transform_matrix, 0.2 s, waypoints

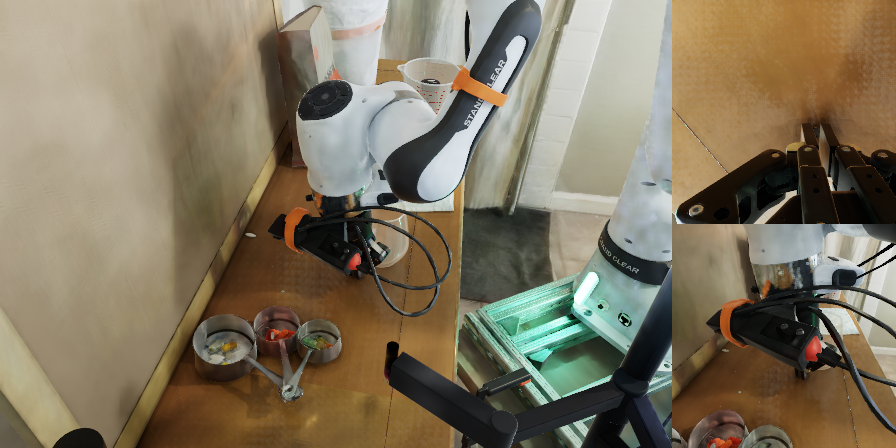R 189 405 14, 9 -18 -98, 88 47 -1, 9. Camera -415 715 680, 70 -32 -64, -41 -91 0
matrix: -0.465 0.881 0.089 0.189 0.862 0.473 -0.183 0.405 -0.203 -0.008 -0.979 0.014; gripper: 0.009

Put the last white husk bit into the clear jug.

matrix: -0.464 0.881 0.089 0.189 0.862 0.473 -0.183 0.414 -0.203 -0.008 -0.979 0.015; gripper: 0.004
